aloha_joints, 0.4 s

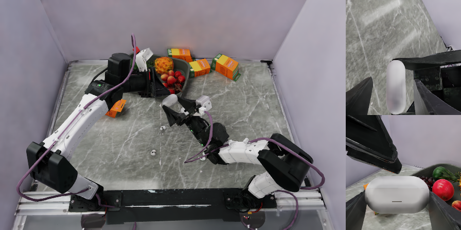R joints 48 85 30 77 9 4, 290 -1 275, 71 59 38, 67 -73 -12, 68. L joints -26 85 82 -26 34 -27, 322 32 305, 41 -83 -39, -52 -56 64, 45. Camera -191 15 961, 53 -2 -85, -2 -100 1
[-0.460, 1.484, 1.434, -0.451, 0.593, -0.475, 0.52, 0.842, 1.489, 0.522, 1.346, 0.158, 0.075, 0.78]

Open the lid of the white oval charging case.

[-0.459, 1.488, 1.433, -0.443, 0.563, -0.502, 0.51, 0.841, 1.502, 0.520, 1.337, 0.158, 0.077, 0.31]
